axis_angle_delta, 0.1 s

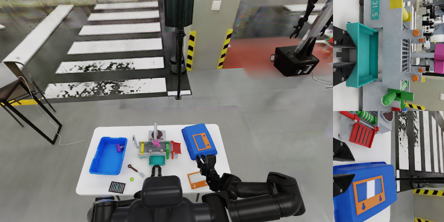R 377 -264 237, 83 10 -54, 8 -100 -6, 22. L 393 45 45, 96 -3 -26, -3 -100 1, 24. Camera -77 -35 1304, 64 -1 -77, -5 -100 -2

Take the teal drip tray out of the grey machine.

right position: 0.0 0.0 0.0; rotation: 0.02 -0.88 -0.47 0.1; gripper: 2.2
left position: -0.9 0.1 0.1; rotation: -0.09 -0.98 0.20 0.3; gripper: 0.0
